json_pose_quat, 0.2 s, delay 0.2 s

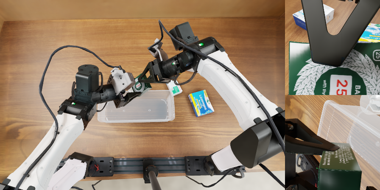R 297 16 226, -13 77 -62, 25 -58 -77, 49. L 278 50 205, 34 -85 -41, -92 -38 2, 53. Camera 61 30 788, 30 -1 -95, -1 -100 0
{"right": {"position": [0.297, 0.016, 0.226], "rotation": [0.435, -0.889, -0.141, 0.002], "gripper": 0.049}, "left": {"position": [0.278, 0.050, 0.205], "rotation": [0.310, 0.702, -0.461, 0.446], "gripper": 0.053}}

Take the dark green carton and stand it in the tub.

{"right": {"position": [0.294, 0.015, 0.220], "rotation": [0.432, -0.892, -0.131, 0.012], "gripper": 0.048}, "left": {"position": [0.278, 0.050, 0.204], "rotation": [0.310, 0.702, -0.460, 0.445], "gripper": 0.050}}
